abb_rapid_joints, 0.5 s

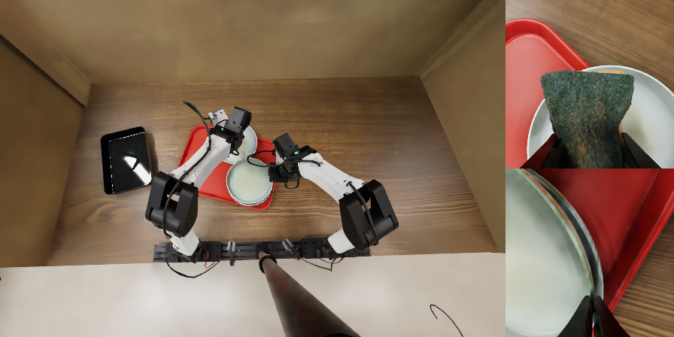R joints 28 99 59 -41 -15 27, 262 -56 52, 0 31 -95, 2 -95 -31, 3. L joints -26 108 78 -35 -26 -50, 426 126 116, 53 22 -82, 49 -87 8, 37. Camera 31 28 896, 31 0 -95, -3 -100 0
T_ROB_R: MoveAbsJ [27.7,99.0,58.8,-41.5,-15.4,27.4], vmax, fine, tool0;
T_ROB_R: g_MoveTo 2.6;
T_ROB_L: MoveAbsJ [-26.0,107.5,77.6,-35.3,-26.0,-50.0], vmax, fine, tool0;
T_ROB_L: g_MoveTo 37.2;

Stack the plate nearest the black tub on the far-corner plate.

T_ROB_R: MoveAbsJ [27.7,99.6,57.5,-40.7,-15.4,27.4], vmax, fine, tool0;
T_ROB_R: g_MoveTo 0.0;
T_ROB_L: MoveAbsJ [-26.0,107.5,77.6,-35.3,-25.9,-50.0], vmax, fine, tool0;
T_ROB_L: g_MoveTo 33.3;
